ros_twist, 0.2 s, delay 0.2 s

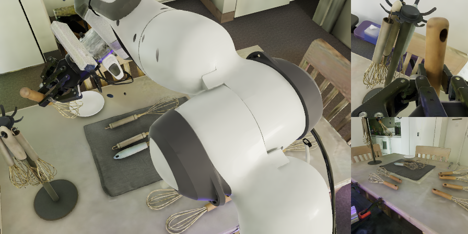R 584 316 390, -13 87 -47, 93 28 26, 23. Camera -28 204 958, 59 -24 -77, -37 -93 0

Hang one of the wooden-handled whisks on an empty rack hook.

twist: {linear: {x: -0.011, y: 0.025, z: 0.000}, angular: {x: 0.00, y: -0.03, z: 0.01}}
gripper: {position: 0.000}
